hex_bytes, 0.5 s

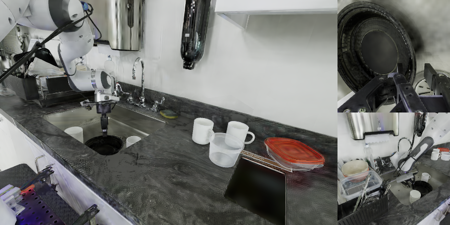R -301 461 780, 15 88 -45, -26 48 84, 32. Camera 360, 3 37 93, 100 -8 0

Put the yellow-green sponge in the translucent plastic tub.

8904216126F0A619AA9BE
